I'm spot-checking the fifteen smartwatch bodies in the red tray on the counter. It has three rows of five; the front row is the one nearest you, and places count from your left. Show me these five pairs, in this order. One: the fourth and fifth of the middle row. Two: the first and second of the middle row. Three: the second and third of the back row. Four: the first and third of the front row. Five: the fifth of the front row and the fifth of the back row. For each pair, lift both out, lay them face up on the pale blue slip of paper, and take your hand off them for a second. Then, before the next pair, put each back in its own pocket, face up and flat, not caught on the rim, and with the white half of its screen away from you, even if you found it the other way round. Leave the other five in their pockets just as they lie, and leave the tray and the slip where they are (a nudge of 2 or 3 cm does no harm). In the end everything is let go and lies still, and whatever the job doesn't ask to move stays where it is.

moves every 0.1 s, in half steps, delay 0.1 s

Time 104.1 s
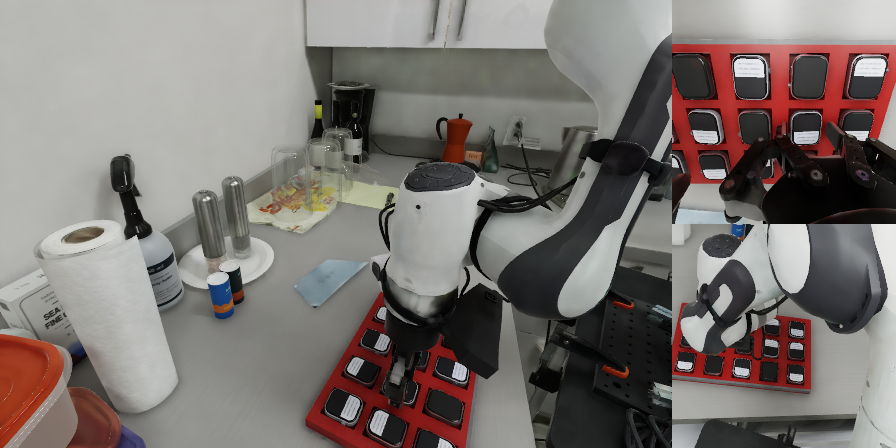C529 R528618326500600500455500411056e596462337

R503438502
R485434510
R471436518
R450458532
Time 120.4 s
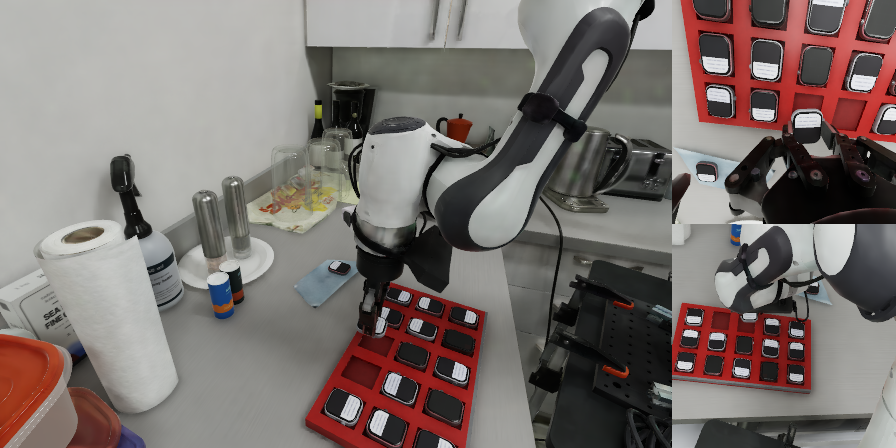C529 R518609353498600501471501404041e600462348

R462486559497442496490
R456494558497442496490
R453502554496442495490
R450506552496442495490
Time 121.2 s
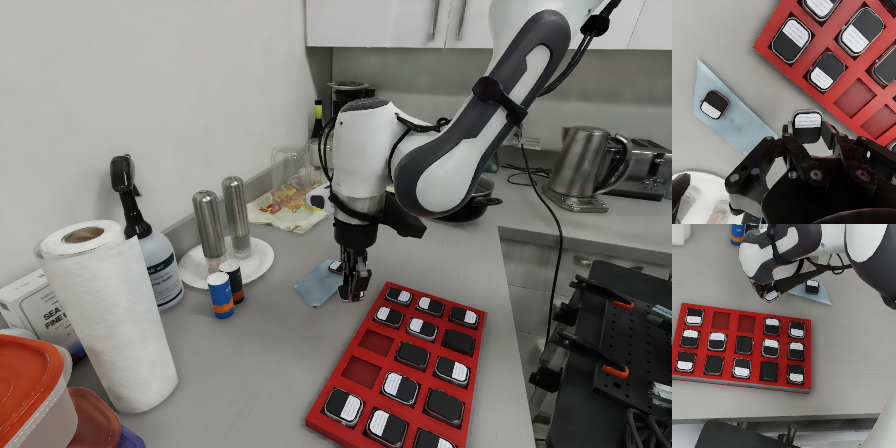C529 R509606370499600502524503403041e599466357

R445504556495442497490
R445504556493442496490
R447506557493442496490
R447510557495442497490
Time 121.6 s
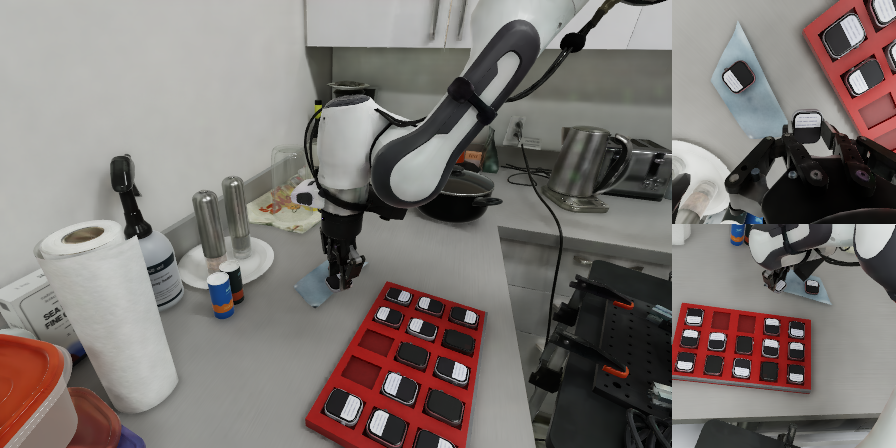C529 R503607379499600503554502416041e597472363

R446516555495442497490
R448528551495442497490
R450536548492444498490
R461530533492460498490
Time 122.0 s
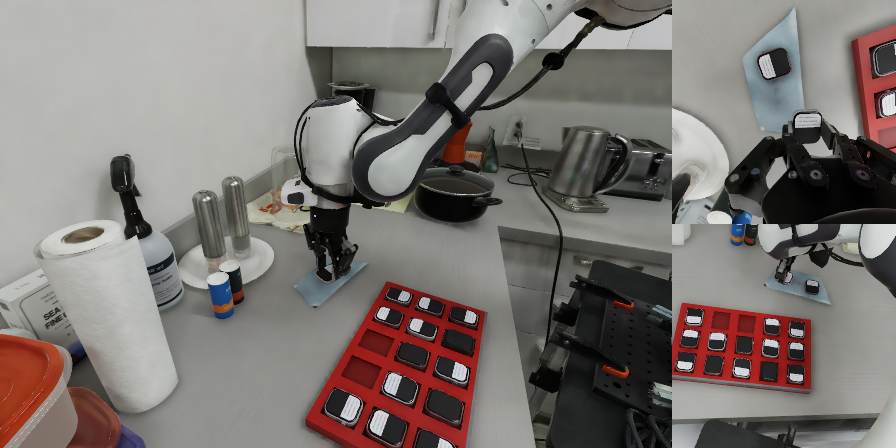C529 R498608386500600503573502432041e595478367

R465532529492460498490
R469530526494456499490
R473522519494464499490
R479522513494478499490
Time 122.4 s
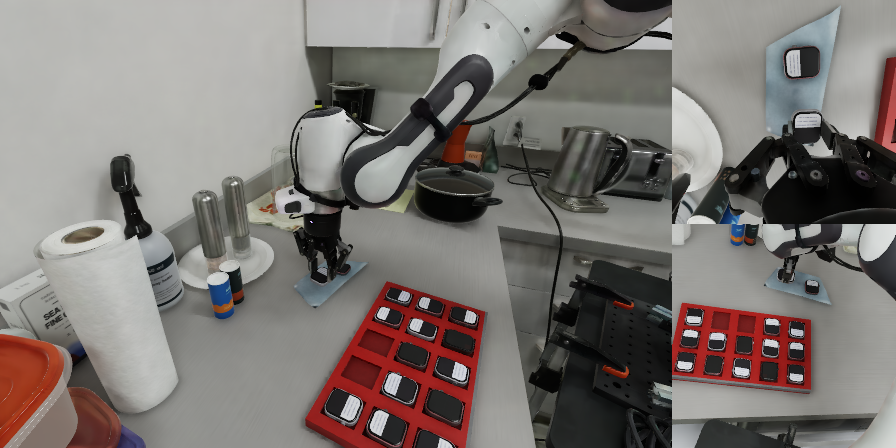C529 R494614390500600503587502450041e593485371

R483522509494488499490
R487522507494492499490
R488516505494494499490
R486514504494496499490
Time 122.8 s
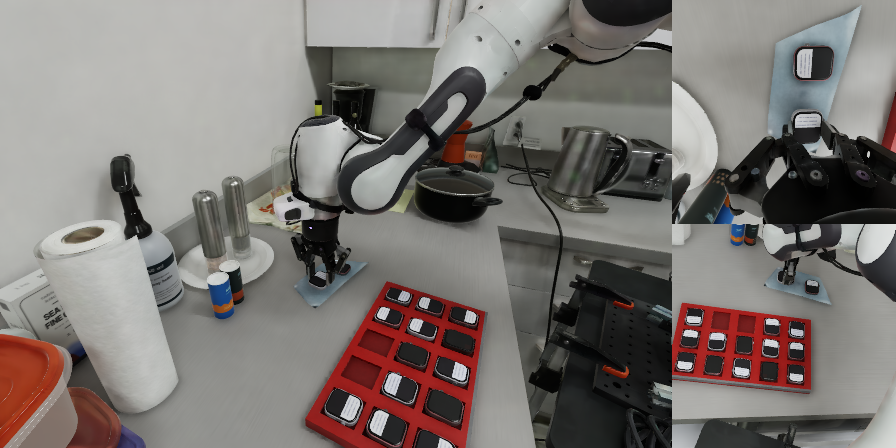C529 R494617391500600503589501454041e592488372

R486514504494496499490
R486514504494498499490
R489514503496498500490
R489514503496498500490
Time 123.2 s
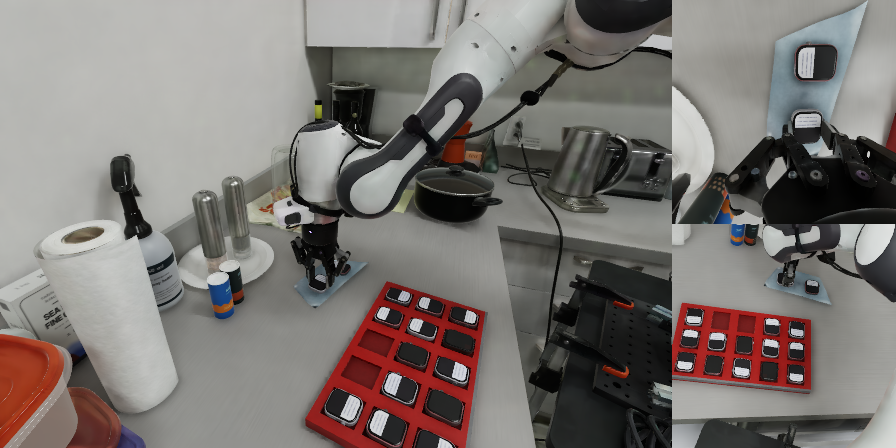C529 R494619391501600502589500454041e591489372

R486508504
R486504504
R485502506
R486500504
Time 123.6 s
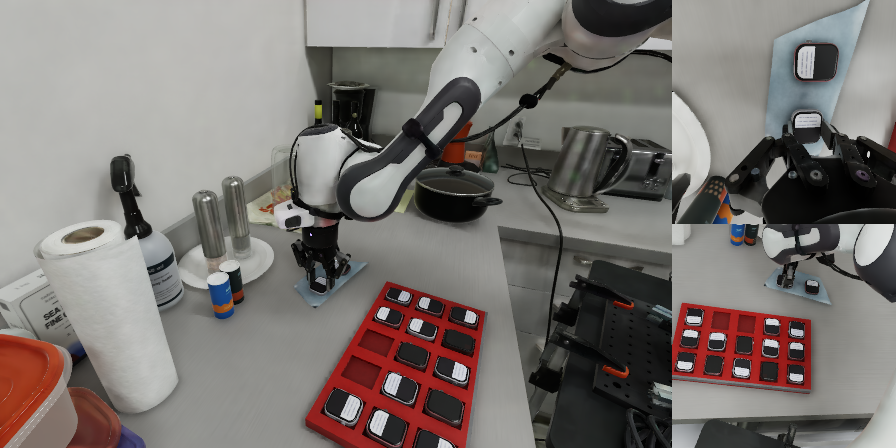C529 R494620391501600502589500454041e591491373

R486500504
R486500504
R489502503
R493502501
hold
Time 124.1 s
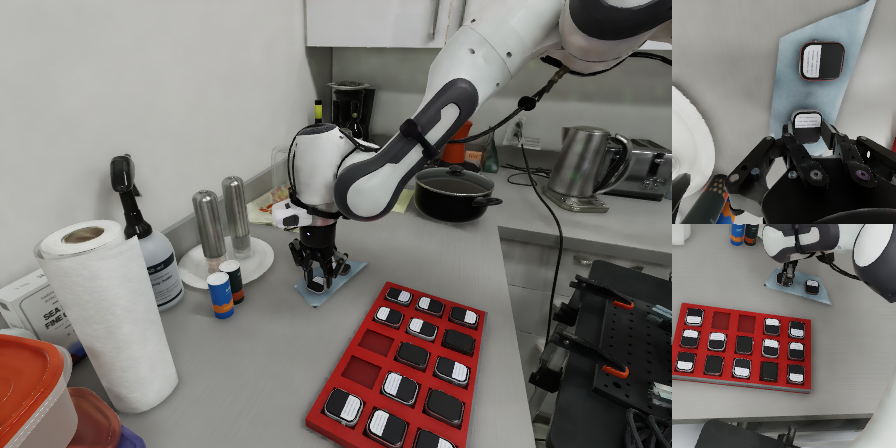C529 R492620391500600501589501454041e591491373

hold
hold
hold
hold
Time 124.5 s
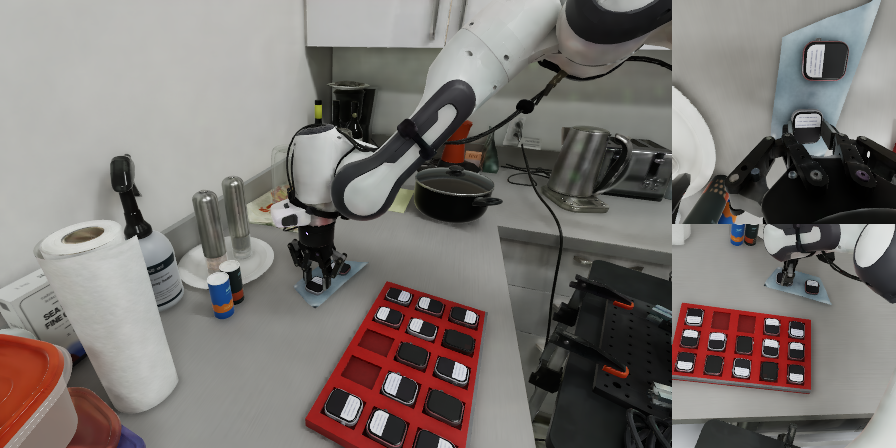C529 R492621391500600500589500454041e591493374

hold
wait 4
R503498499500500500515
R503498499500500500515
R503498499500500500515
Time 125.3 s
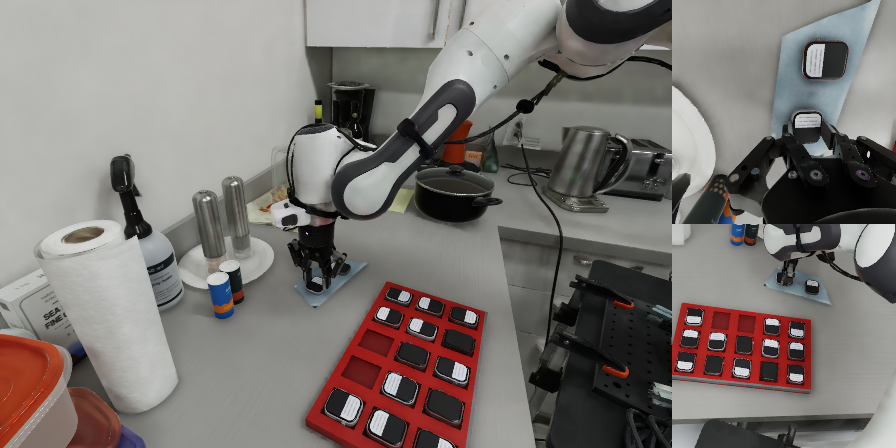C529 R492621391500600500589500455044e591493374

R503498499500500500508
hold
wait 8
R503490499
R502480501
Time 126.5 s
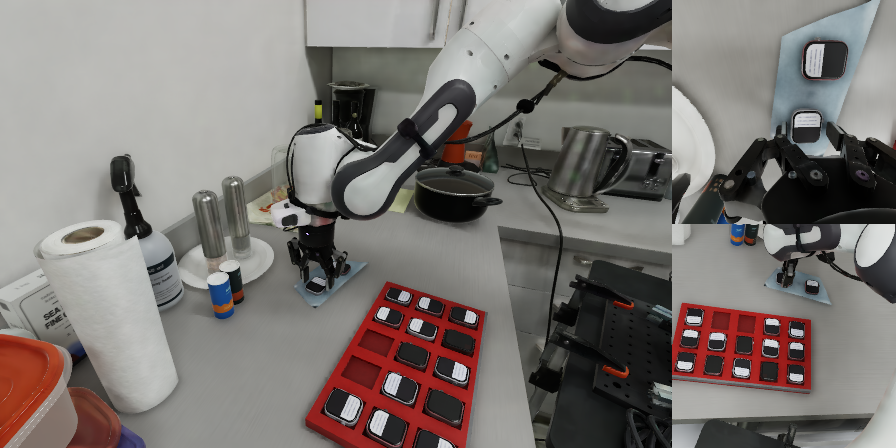C529 R492621391500600500589500455056e591492374

R502462501
R503444499
R505430498
R506420497
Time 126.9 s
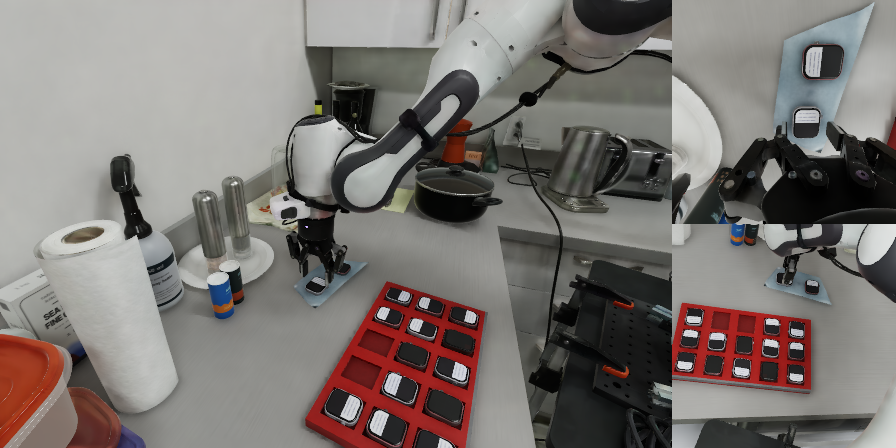C529 R492616392500600501589501455056e592489373

R506426497
R509434496
R509458496498532499500
R507480495498564499500
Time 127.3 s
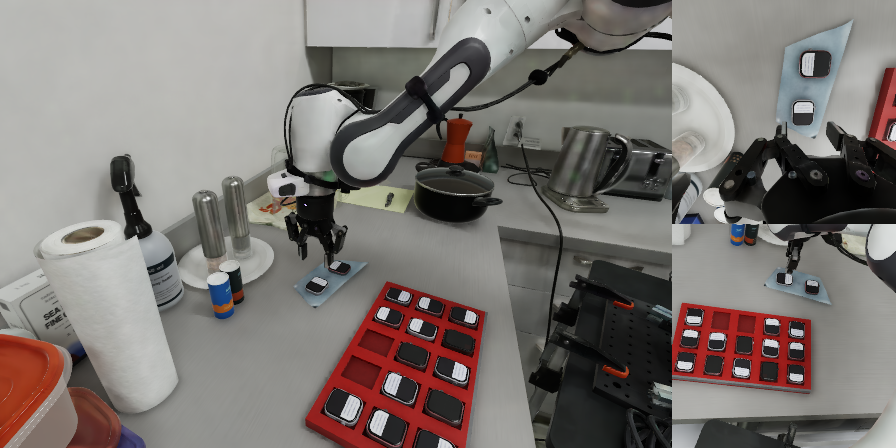C529 R491604392500600501588501452056e594483372

R506496497498590499500
R506502501499602497500
R501504503501608498500
R497500501503610499500
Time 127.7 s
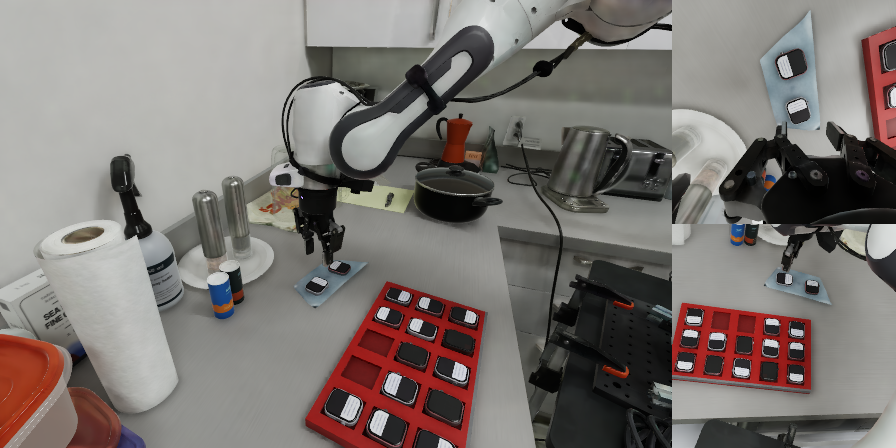C529 R493603391500600498562498422056e595481370

R506498515504594500500
R514498528506580501500
R525504546506568501500
R532510557503564502500
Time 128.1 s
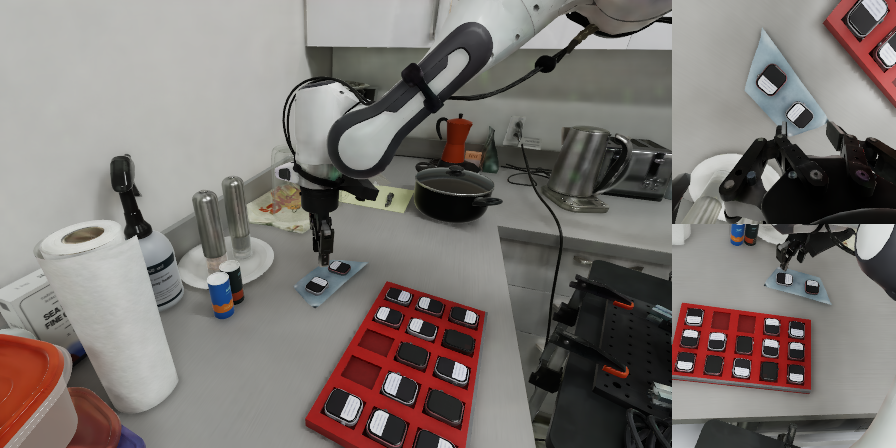C529 R495603394501600498517498401056e594479368

R534522558503562502500
R532532553503562502500
R529542546503560502500
R525548542503558504500
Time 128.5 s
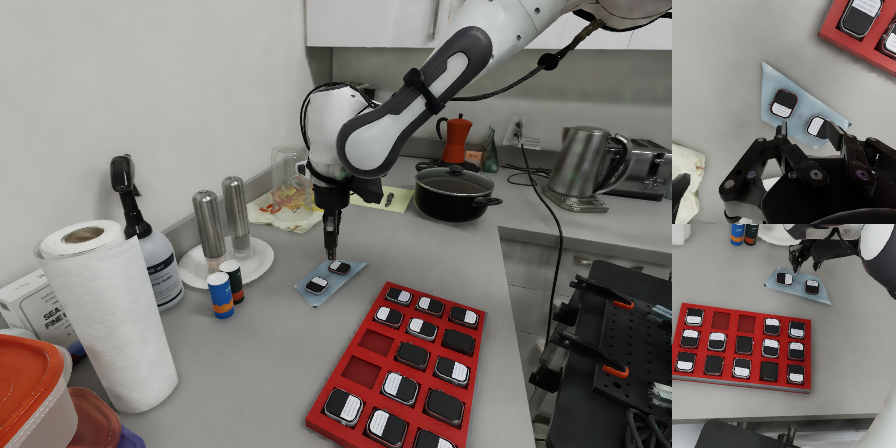C529 R502607403502600499487499401056e595479369

R511540529503542504500
R507542525503544504500
R500542521503546504500
R496538516503538504500
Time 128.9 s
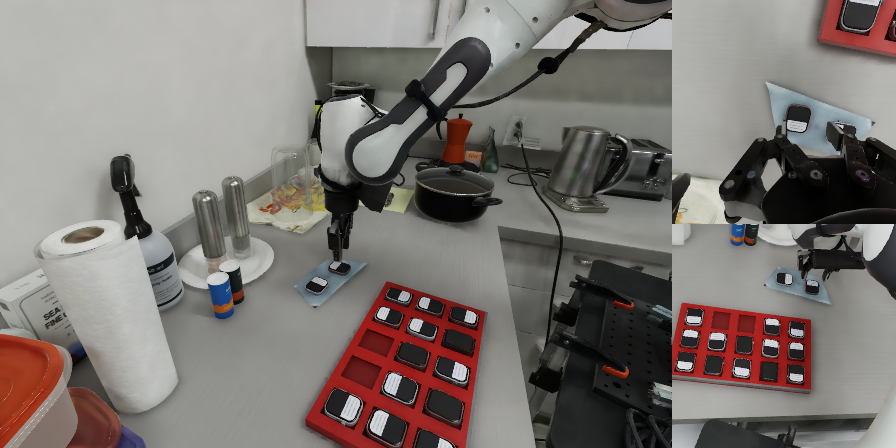C529 R506611407501600498465499406056e596479370

R491540511503524502500
R485540506503514502500
R483540502503508502500
R480534503503506502500
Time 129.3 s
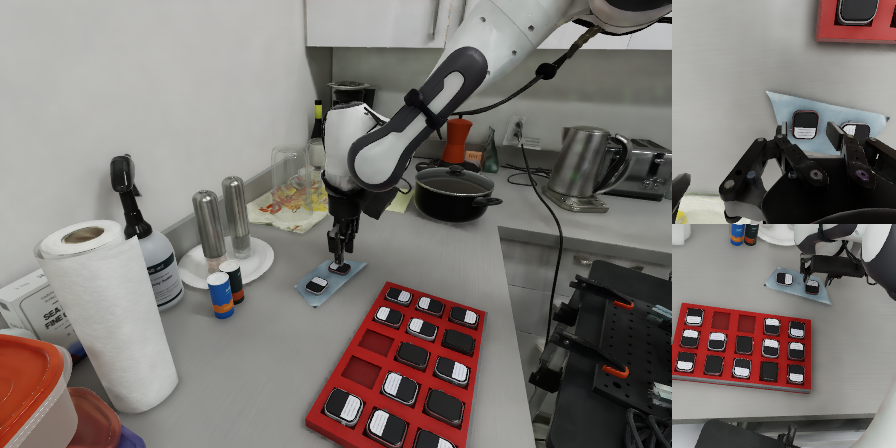C529 R507614408501600498457499410056e595481370

R479532504505504503500
R478532506505504503500
R480532507505504503500
R480532507503504502500
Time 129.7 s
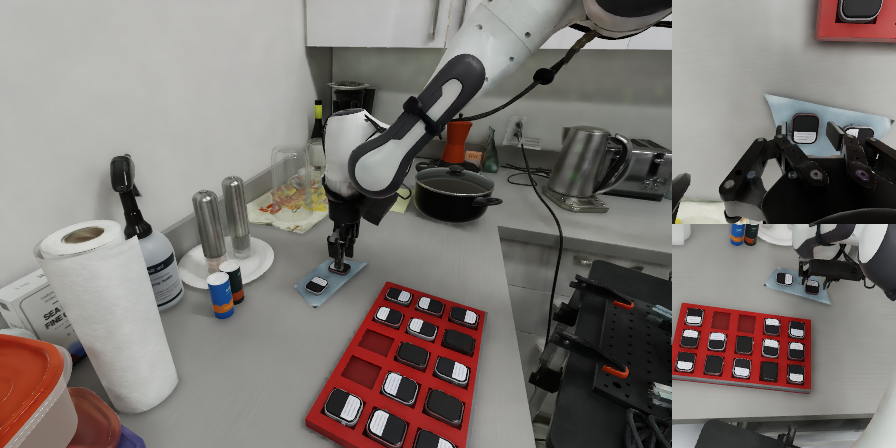C529 R508617407501600498457499410056e594482370

R480530507
R479526509503504502500
R476522510505504503500
R475518511505504503500
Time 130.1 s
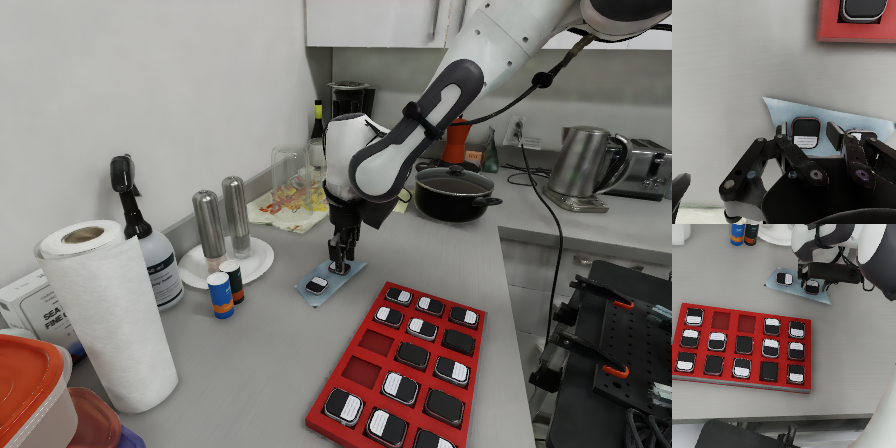C529 R508619407502600498457499410056e594483371

R476518510505504503500
R476516510505504503500
R476516510505504503500
R480516507
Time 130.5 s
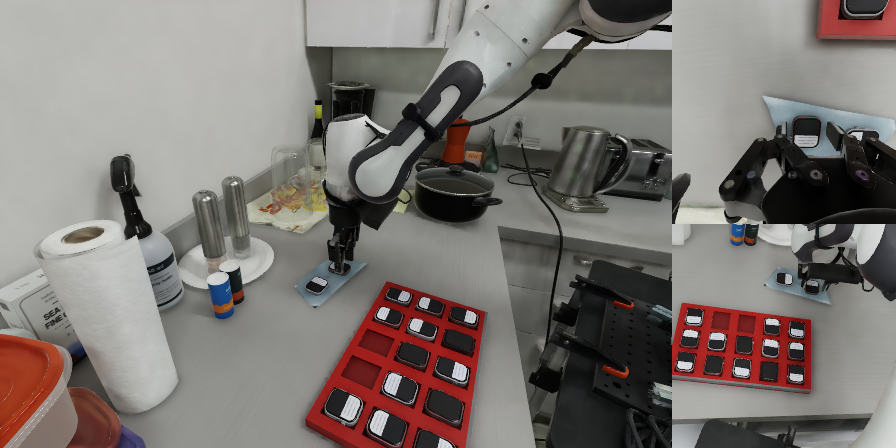C529 R507619407501600499456499410056e593484370

R484512505
R490508506
R497502505
R500498504
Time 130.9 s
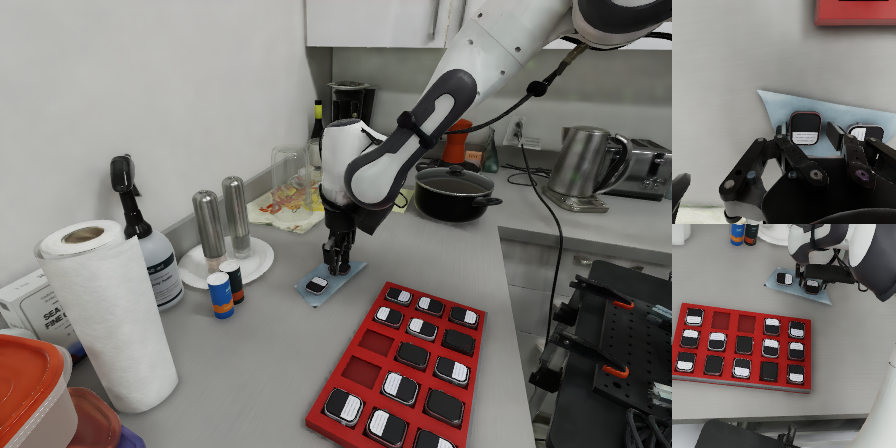C529 R505621408500600500455500411056e592486370

R503496504
R504496500
R504498500
R505498498
R505498498
R505498498
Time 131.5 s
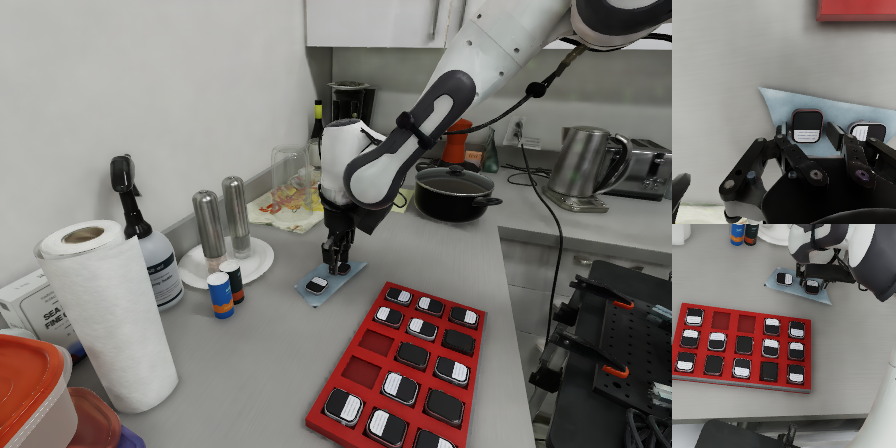C529 R504621408500600500455500411056e591486370

R505498498
R505498498
R504498497
R503500499498500499460
R500500500498500499460
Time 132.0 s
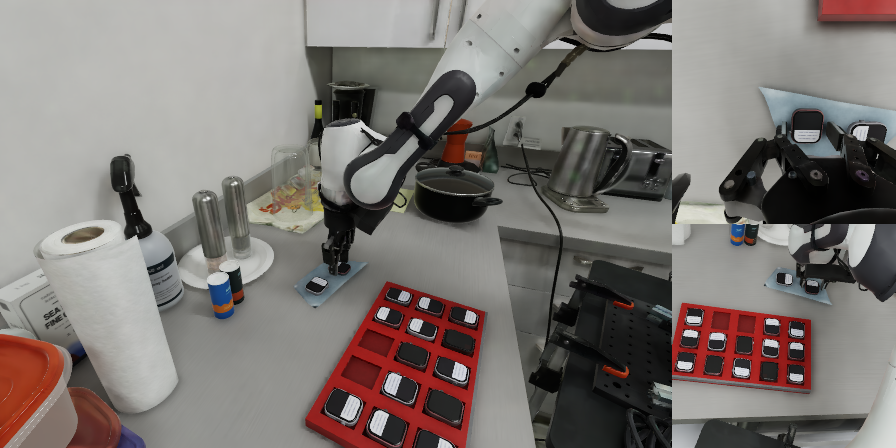C529 R505621408500600501455500411054e591486370

R500500500498500499460
R500500500498500499460
R500500500498500499460
R500500500498500499460
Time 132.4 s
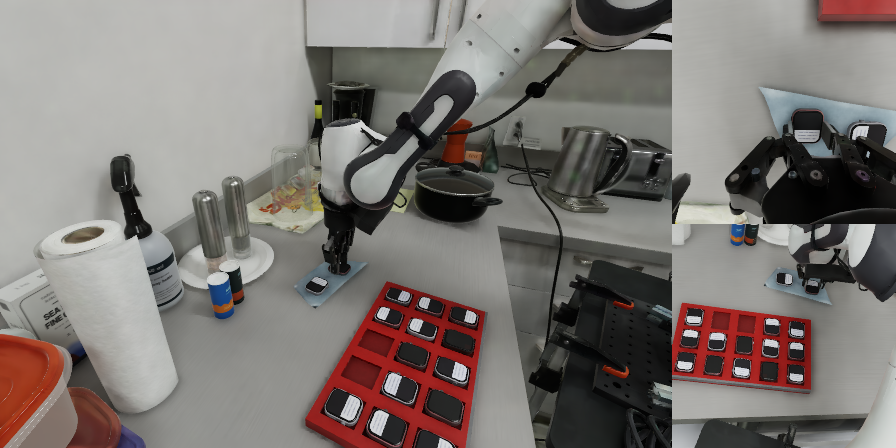C529 R505621408500600501455500411040e591486370

R500490500498500499460
R500480500
R500460500
R499440497
R502430480
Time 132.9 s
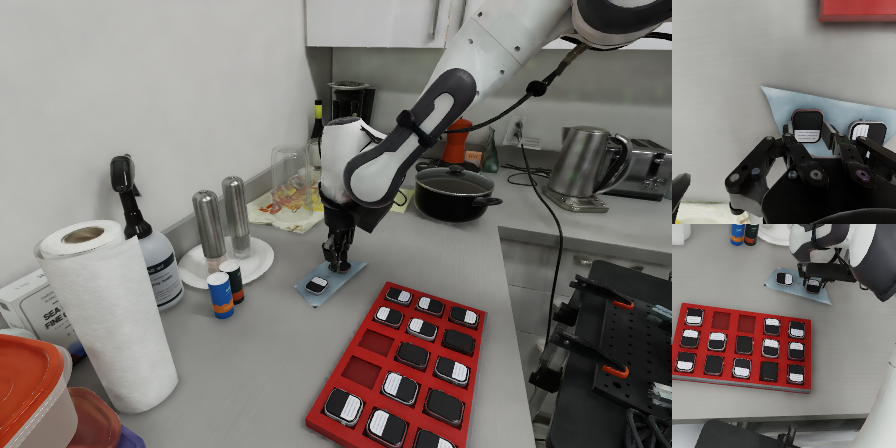C529 R505620409500600501455501411040e592485370

R505430462
R513438436
R519448417
R524464404
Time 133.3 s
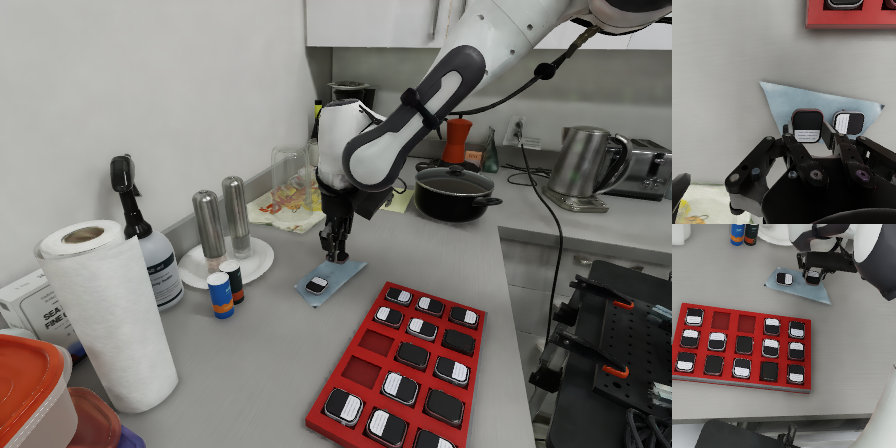C529 R503610404499600500455500411040e594479367

R527474398
R526482397
R525488399
R521488402
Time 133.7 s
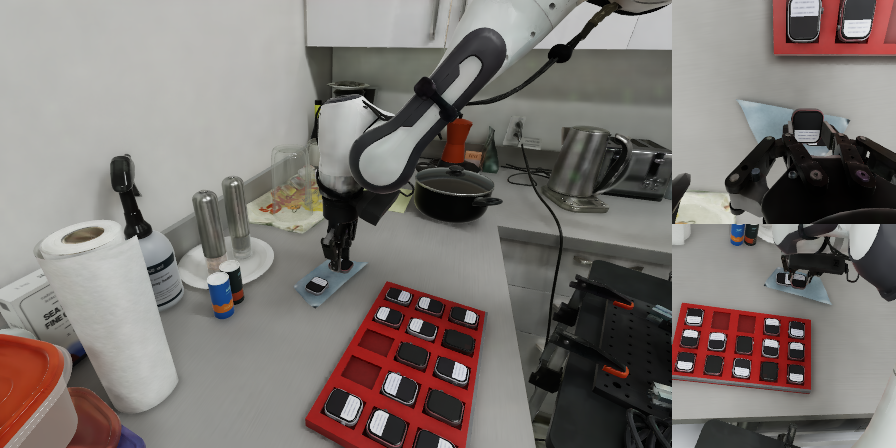C529 R505609390502600499455500411040e595474362

R522490404
R522488404
R521488406
R521486406
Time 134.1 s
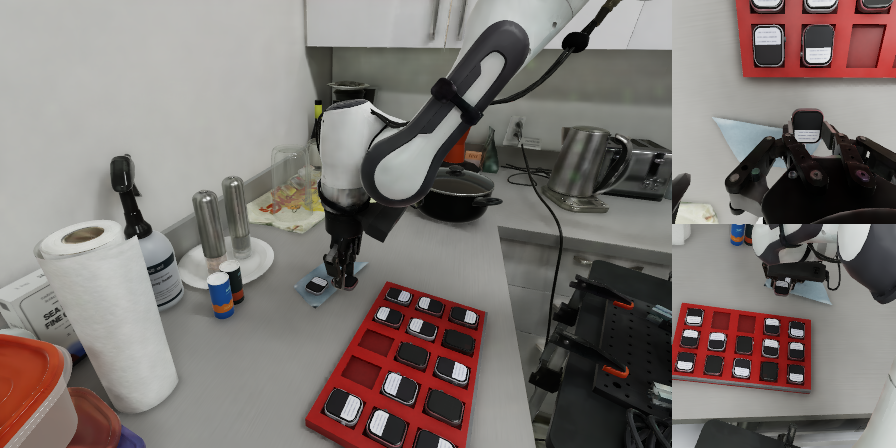C529 R507609376502600499455500411040e595470357

R520486408
R520486408
R520488408
R520488408
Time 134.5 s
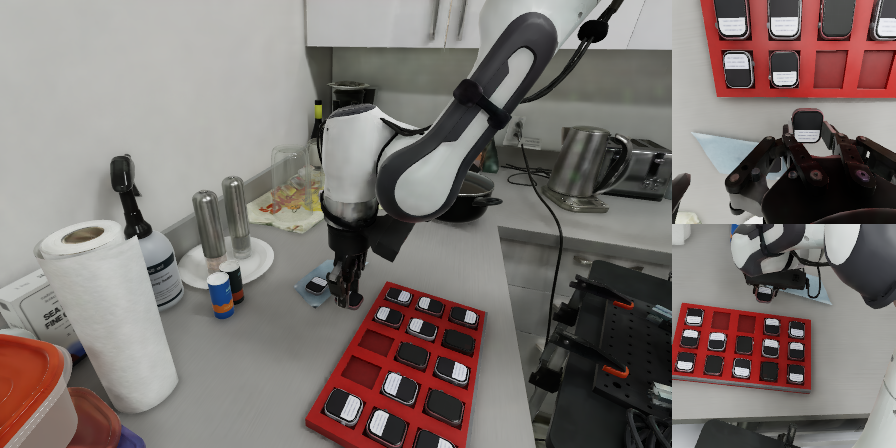C529 R509609364502600499455500411040e596468353

R520488408
R519488410
R519488410
R517494413
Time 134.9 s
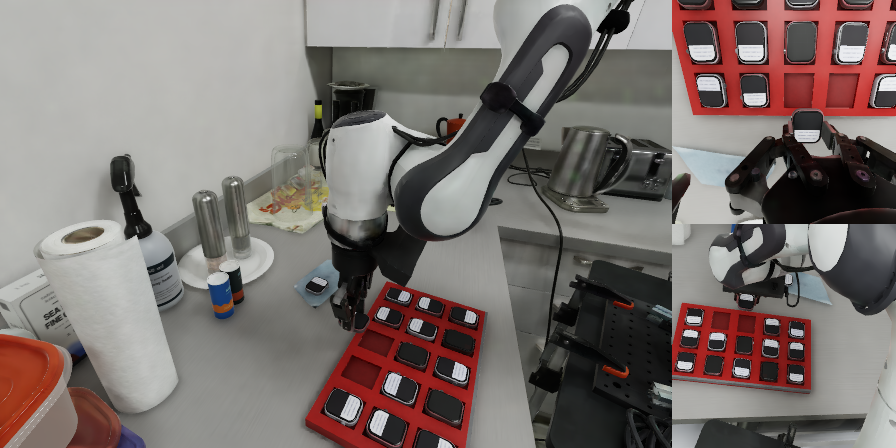C529 R511609349502600499455500411040e596465347

R516500422
R514502439
R511508451
R509510464
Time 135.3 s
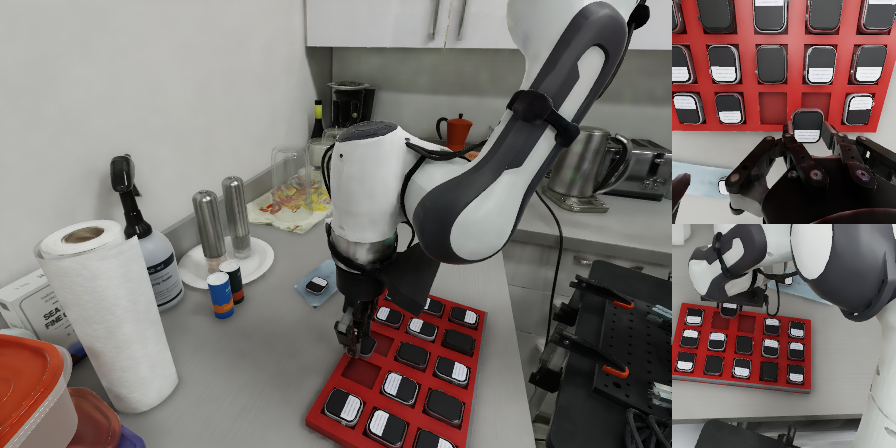C529 R512610338502600499455501411040e595465343

R508512470
R505512475
R502516485
R500520491
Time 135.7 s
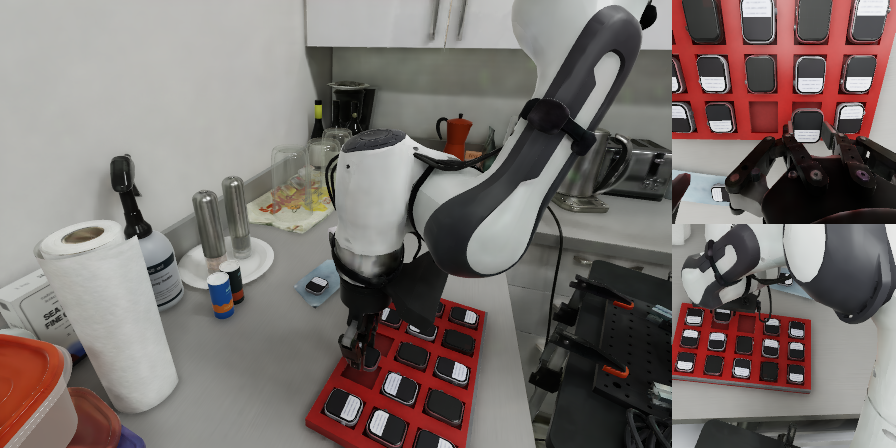C529 R513611335502600500455501411040e595465342

R497524496
R497522498
R497522498
R495522497
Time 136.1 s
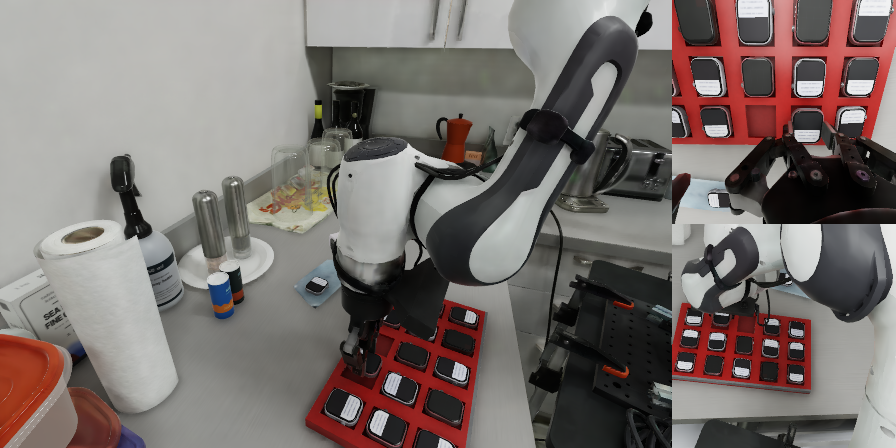C529 R514614334502600499455500411040e594466342

R494516499
R494512499
R492506498
R491504500
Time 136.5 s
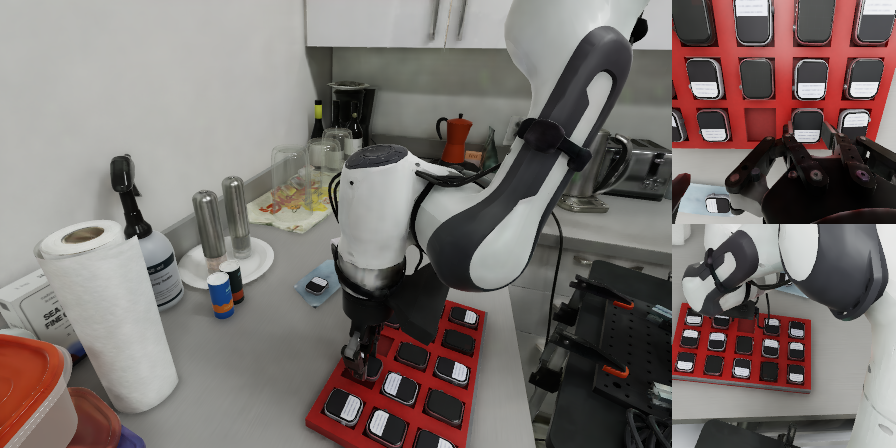C529 R514615334502600499455500411040e593467342

R491504500
R491504500
R494504499
R497504498
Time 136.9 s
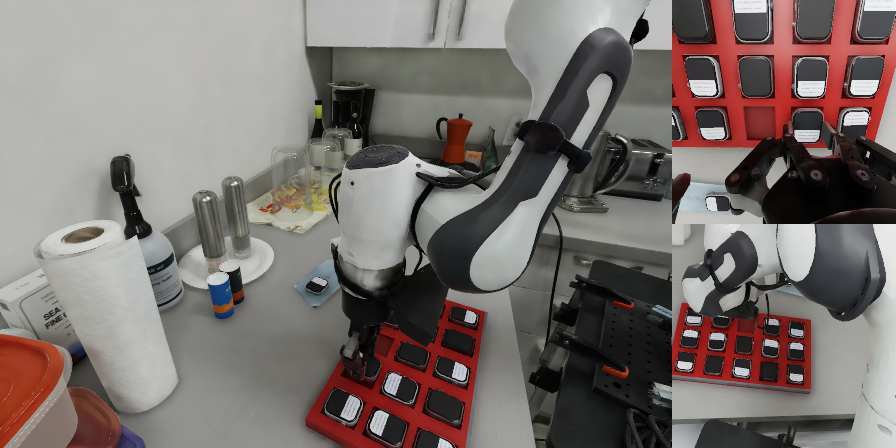C529 R513615334501600500455500411040e593467342

hold
hold
hold
hold
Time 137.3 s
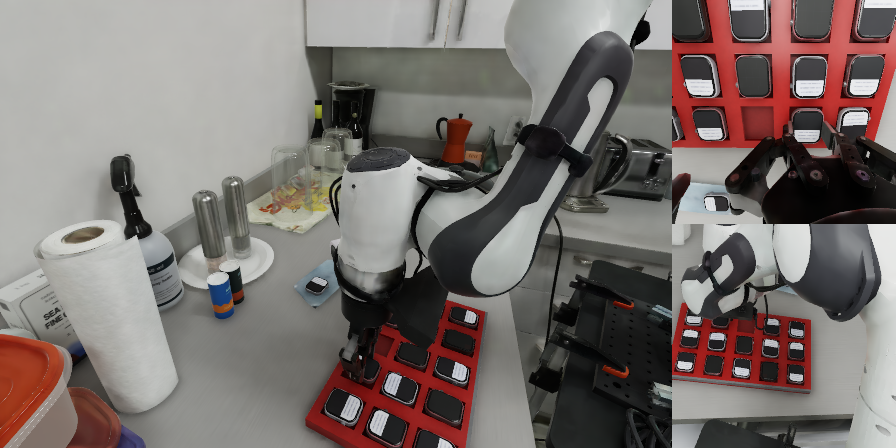C529 R513616334500600500455500411040e592467341

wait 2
R500504500e497502501
R497512501e493508501
R497516501e490510501
R497514501e493510501
R496508500
R494504499
R493502501
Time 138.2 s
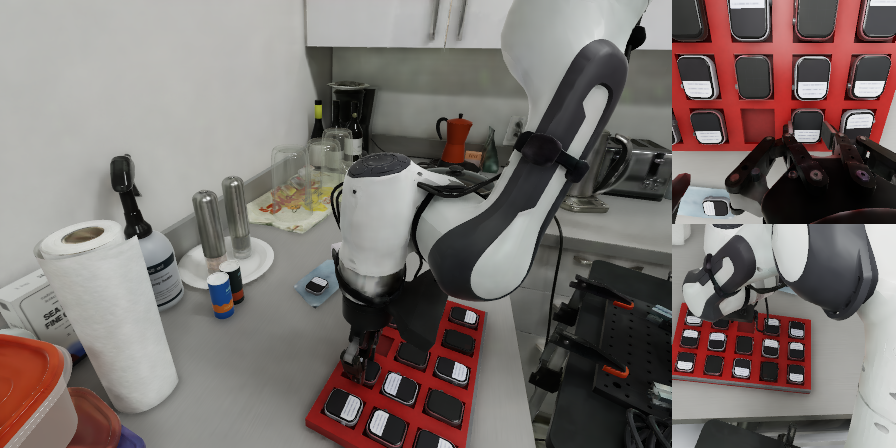C529 R513618334500600500455500411040e592468341

R496502500
hold
hold
hold
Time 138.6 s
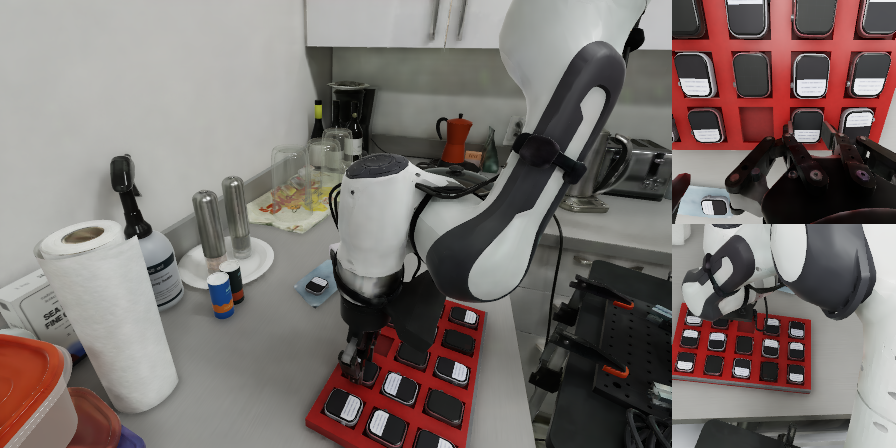C529 R513618334500600500455500411040e591468341

hold
hold
R502498501500500500515
R503496499500500500515
R503496499500500500515
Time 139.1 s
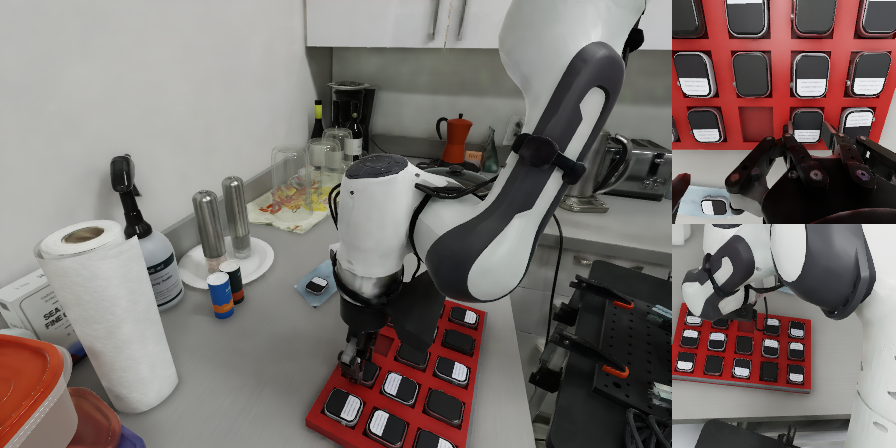C529 R513618334500600500455500411044e591468341

R503496499500500500508
R503488499
R503478499
R503458499
R504438500
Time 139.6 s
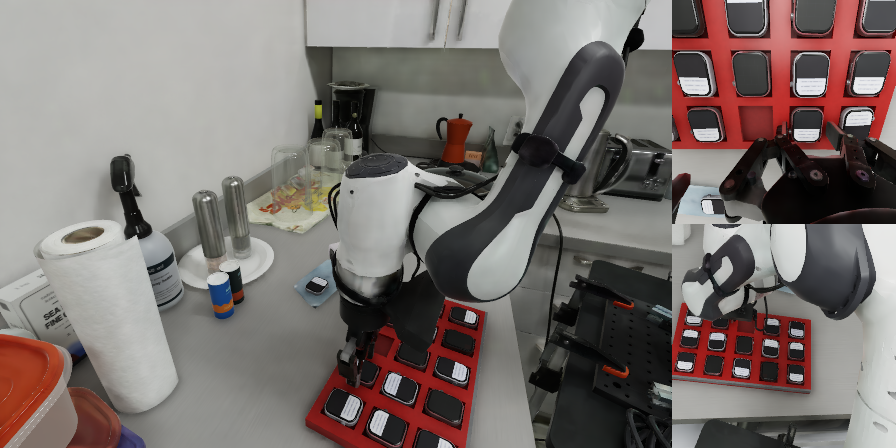C529 R512617334499600500455500411055e592468341

R501436514501516498500
R502442529499532497500
R500454546497546496500
R495466562496552495500
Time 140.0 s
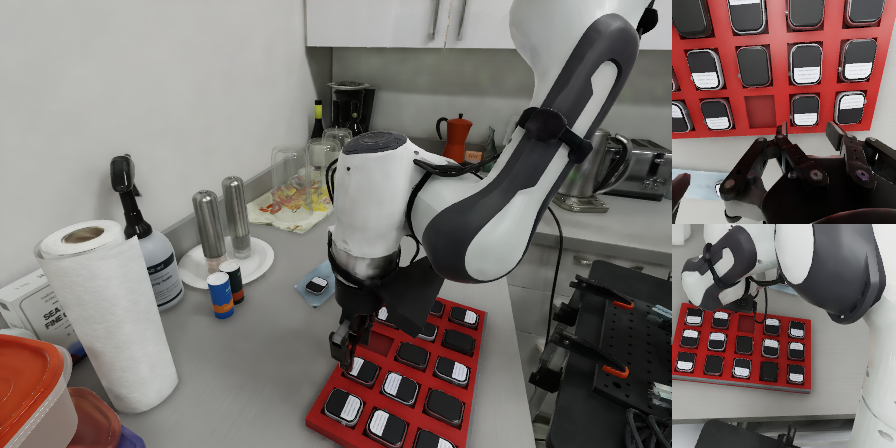C529 R510611337498600502448500415055e594465341

R490478570496556495500
R487486573495556497500
R483490571495558497500
R482496568495558497500
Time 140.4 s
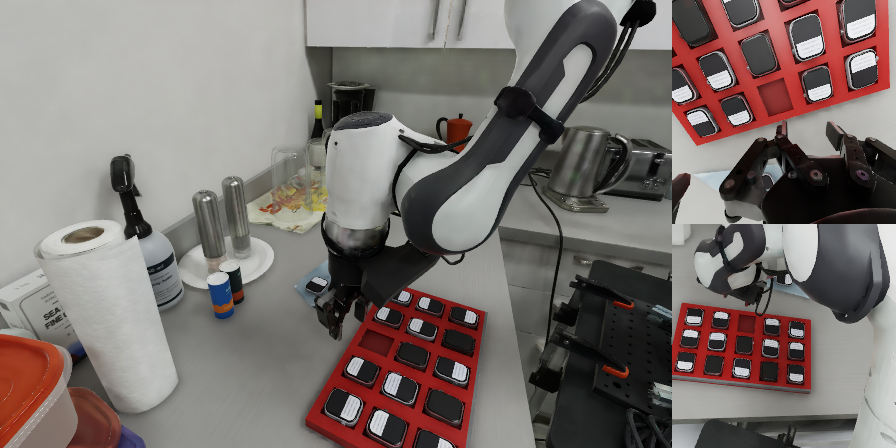C529 R507607348498600502426500432055e595465342

R479502566493558496500
R477504565493556496500
R474506566493556496500
R473506568493556496500
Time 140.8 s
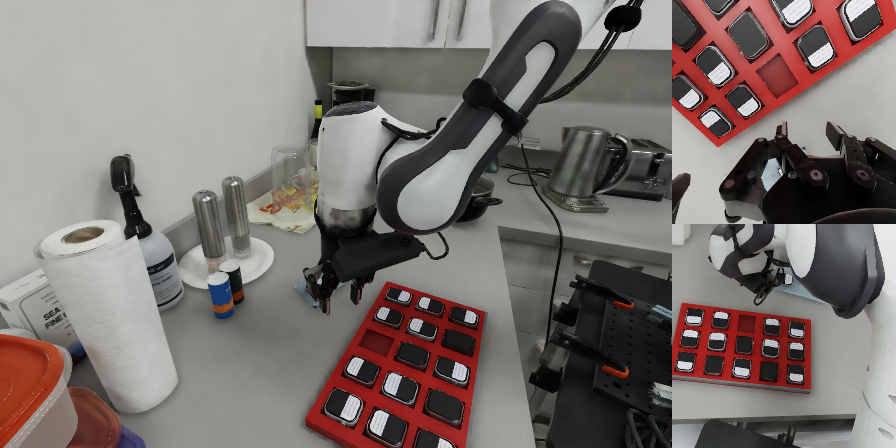C529 R504606360499600503410500456055e594466344

R473508568492558498500
R472508567492558498500
R472508567492558498500
R472506567492556498500
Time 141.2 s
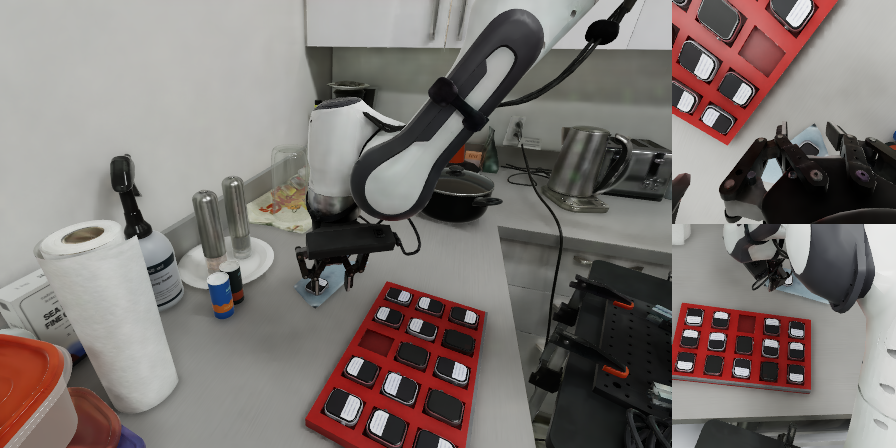C529 R500606371499600503401499483055e591470346

R472510567492556498500
R470512566492556498500
R472526562492558498500
R473538556491556500500
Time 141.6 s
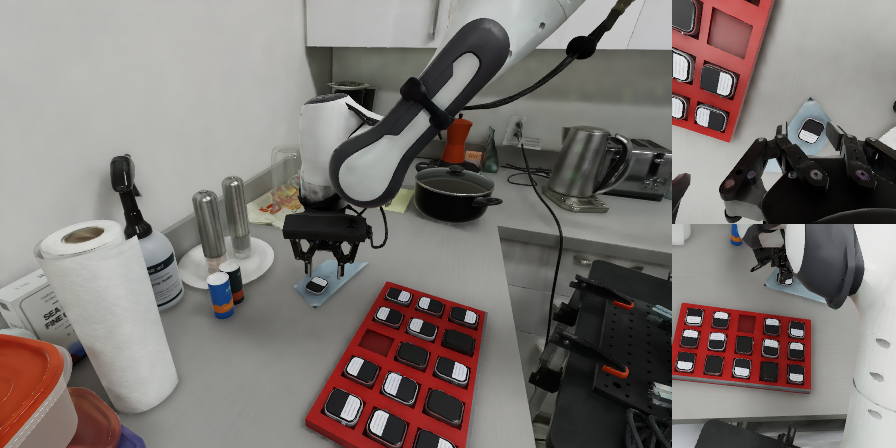C529 R496607384499600504401499515055e588475348

R479538537491542500500
R483542527491540500500
R486540522491542500500
R488532516491536500500
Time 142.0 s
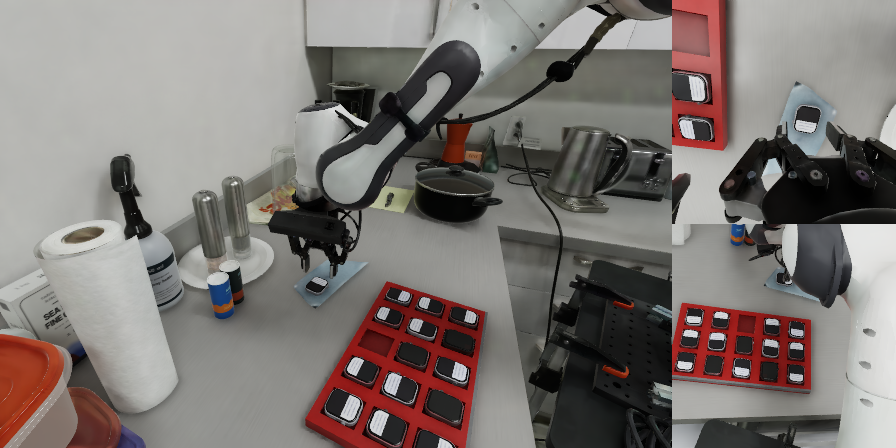C529 R493611389499600504406498533055e585480350

R493530508492524498500
R496530500492514498500
R497528496492508498500
R498522495492506498500
